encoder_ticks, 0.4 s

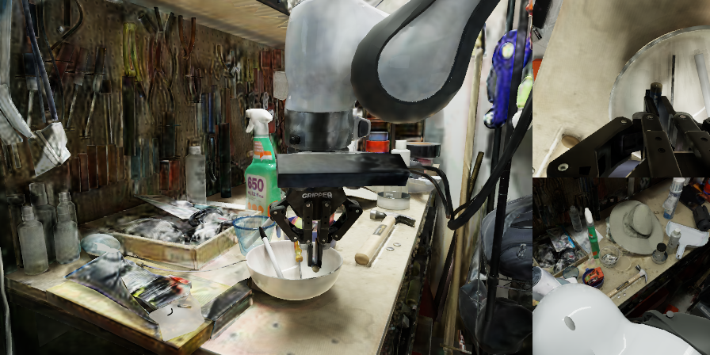R joints 26 1 -23 -143 -16 148 77, 481 8 52, 6 -12 -99, 88 47 0, 9. Camera 306 488 266, 46 -87 -19, -89 -46 -2
2342,2063,1783,416,1869,3736,2924,9

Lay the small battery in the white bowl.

2342,2070,1783,407,1864,3756,2929,0
